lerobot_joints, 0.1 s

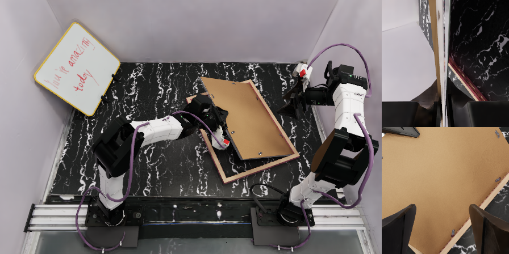R joints -21 94 86 -72 -63 -76, 346 -296 234, 40 79 -47, 89 -46 -3, 70. L joints -46 109 70 6 23 103, 355 -104 141, 28 -83 -49, -18 46 -87, 5. Camera -189 33 957, 51 0 -86, 0 -100 0
{"right_j1.pos": -21.0, "right_j2.pos": 94.3, "right_j3.pos": 86.1, "right_j4.pos": -72.0, "right_j5.pos": -62.5, "right_j6.pos": -75.7, "right_grip.pos": 81, "left_j1.pos": -45.9, "left_j2.pos": 109.2, "left_j3.pos": 69.5, "left_j4.pos": 6.5, "left_j5.pos": 22.6, "left_j6.pos": 103.2, "left_grip.pos": 5}

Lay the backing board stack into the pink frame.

{"right_j1.pos": -18.2, "right_j2.pos": 96.9, "right_j3.pos": 88.6, "right_j4.pos": -68.7, "right_j5.pos": -52.0, "right_j6.pos": -64.7, "right_grip.pos": 59, "left_j1.pos": -45.4, "left_j2.pos": 110.3, "left_j3.pos": 61.7, "left_j4.pos": 19.4, "left_j5.pos": 23.7, "left_j6.pos": 102.8, "left_grip.pos": 0}
